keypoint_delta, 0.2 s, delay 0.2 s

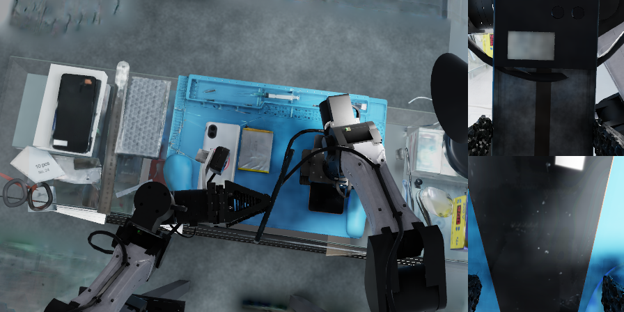R 195 1117 160, 1 99 -10, 99 -2 -11, 87. L 46 933 91, 100 1 5, 1 -100 1, 74. Camera 1142, 0 98 18, 100 0 0

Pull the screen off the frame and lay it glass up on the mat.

R529432448493501530507503530 L509500503507540503487517507
